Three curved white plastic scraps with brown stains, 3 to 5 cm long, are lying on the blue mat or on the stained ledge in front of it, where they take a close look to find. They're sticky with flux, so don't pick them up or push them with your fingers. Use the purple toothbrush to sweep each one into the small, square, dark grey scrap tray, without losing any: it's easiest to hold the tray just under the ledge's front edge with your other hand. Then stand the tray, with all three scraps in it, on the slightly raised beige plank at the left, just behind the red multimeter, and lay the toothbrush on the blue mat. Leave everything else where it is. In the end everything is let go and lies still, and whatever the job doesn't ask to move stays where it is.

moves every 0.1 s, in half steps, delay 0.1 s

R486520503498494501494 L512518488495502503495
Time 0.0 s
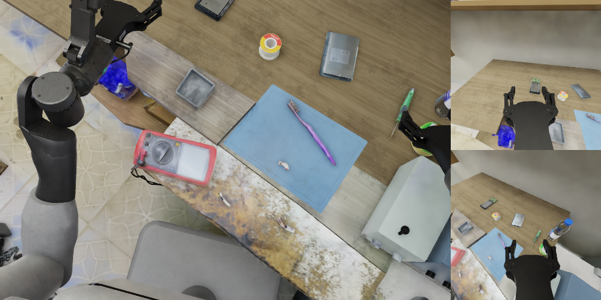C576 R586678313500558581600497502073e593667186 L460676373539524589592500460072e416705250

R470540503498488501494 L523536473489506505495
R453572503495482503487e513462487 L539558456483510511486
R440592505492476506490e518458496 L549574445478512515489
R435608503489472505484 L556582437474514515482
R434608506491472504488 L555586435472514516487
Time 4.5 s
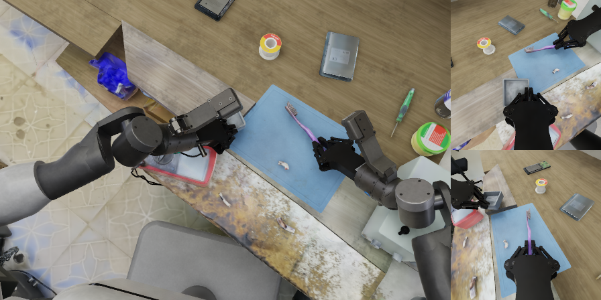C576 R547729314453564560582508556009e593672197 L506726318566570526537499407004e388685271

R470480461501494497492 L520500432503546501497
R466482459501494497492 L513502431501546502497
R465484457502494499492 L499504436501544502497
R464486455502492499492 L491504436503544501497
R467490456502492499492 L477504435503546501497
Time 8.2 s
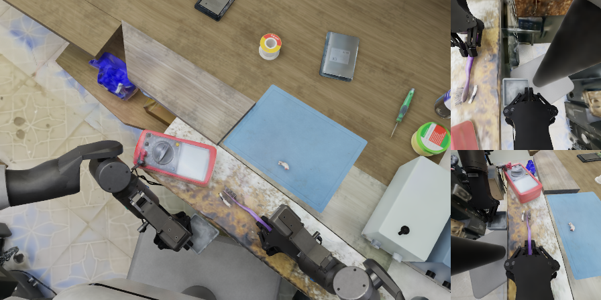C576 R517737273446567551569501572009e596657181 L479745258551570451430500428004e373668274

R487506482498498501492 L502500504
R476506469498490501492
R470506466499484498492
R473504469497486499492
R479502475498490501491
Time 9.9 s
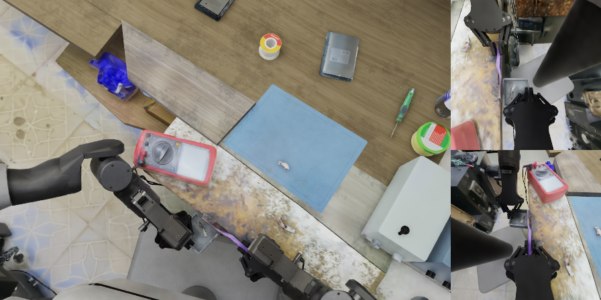C576 R507736260439564546561501579009e597653181 L480745258551570450430500428004e374669274

R593488494493512495492 L536496464
R614496495492512488492 L557494448
R500500500500500500492 L500500500500500500497
R500500500500500500492 L500500500500500500497
R511488504500506504492 L490512507501496506497
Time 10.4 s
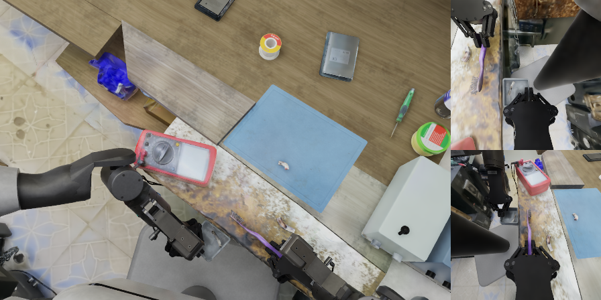C576 R521734259443567548565501576009e602634188 L485744254551570451430500428004e376671275

R525502501 L508502494
L503498496
L503498496
L504498498
L504498498
R521500498499502498492 L496494491500502496497
R541500498498504496492 L488488484499504494497
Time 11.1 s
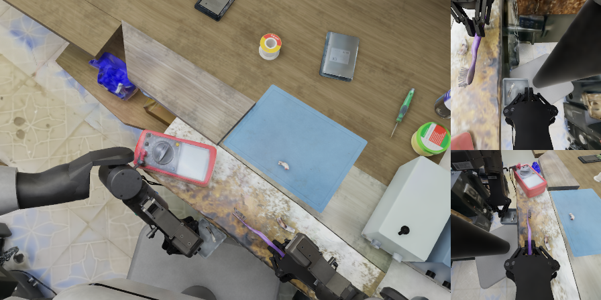C576 R522732260443565550567503574009e602630191 L483746256550572452432499427003e376671275

R553502498497504495492 L505490469500504496497
R555502499496504496492 L524496453
R557502499 L540496440495504498497
R557502499498502496492 L544498440496504500497
R559506498497504495492 L547500441
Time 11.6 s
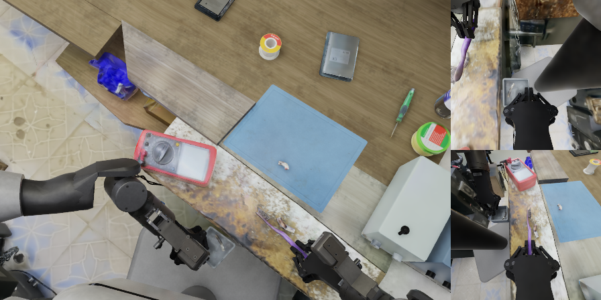C576 R535732259446568550570503571009e602618197 L489744250552571453432502427004e378673275

R557506499497504495492 L549498440
R555508499498504496492 L546500448
R553508498498504496492e496492488 L542500455
R531506500e497500481 L535502467
R511500504 L529502472
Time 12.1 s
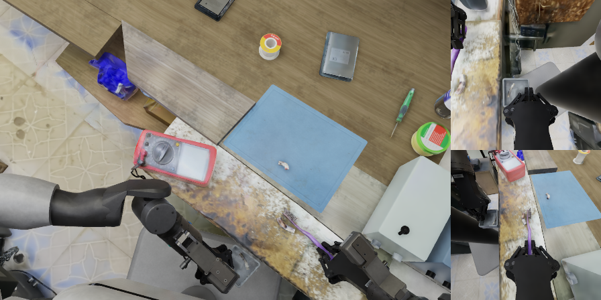C576 R548733259450570550572502569009e601613199 L502744240552571452431502427004e388681276

L513502480
L499502485
L493504490
L493504490
L493504490
L496502491
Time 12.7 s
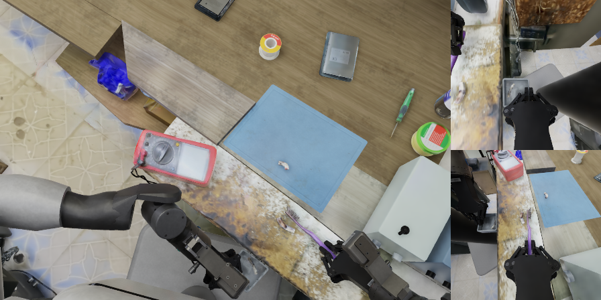C576 R549733259450570551573502569009e601614198 L505744238552571452431502428004e392683277

L497500495
hold
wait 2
R495516503 L501502506
R491530504503502501492 L504502512
R494526505 L504502512
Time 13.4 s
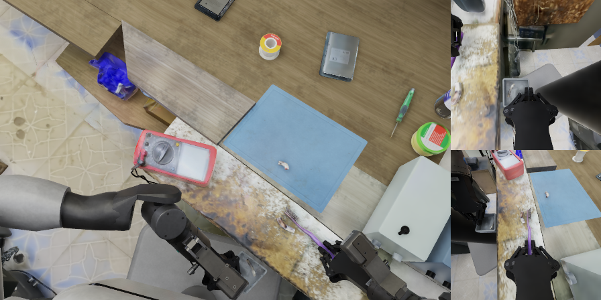C576 R548735259450570551573502569009e601616197 L505744238551571451430500428004e392683277

R499516503 L505498506
R492508493 L504498503
R482504482 L504498503
R465504466498494501492 L502498504
R455502458498490501492 L502498504
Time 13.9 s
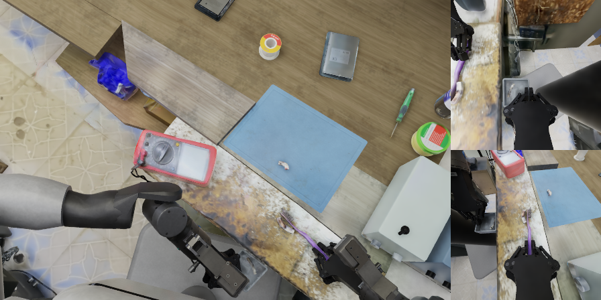C576 R545738258450570552573501569009e602621195 L505745238551571451430500428004e392683277

R451500455498490501492
R453500454498488501492
R461500461498490501492
R472500469500492500492
R485500483
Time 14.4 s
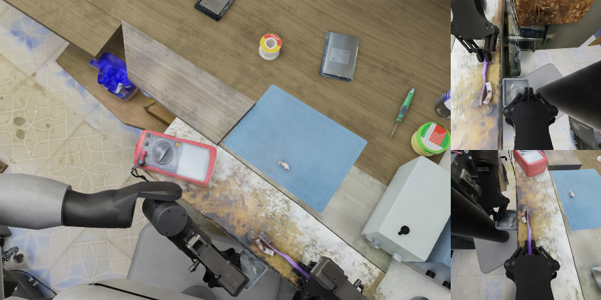C576 R535738248446570546566501575009e602621195 L505744239551571451430501428004e392683277

R495500494
hold
hold
R490502489
R482502482
R479502475
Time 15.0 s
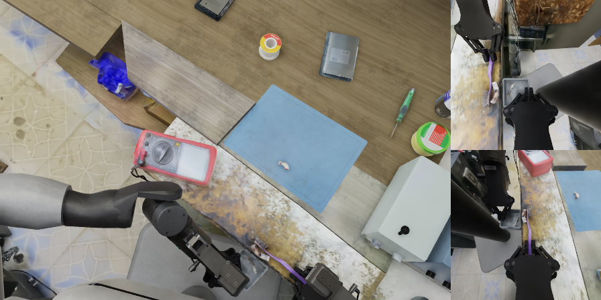C576 R533738245445570546565501576009e602621196 L505744239551571451430501428004e392683277

R479504475
R490486494498504501492
R503470510498506501492
R519472562499516498492
R532482600497528499492
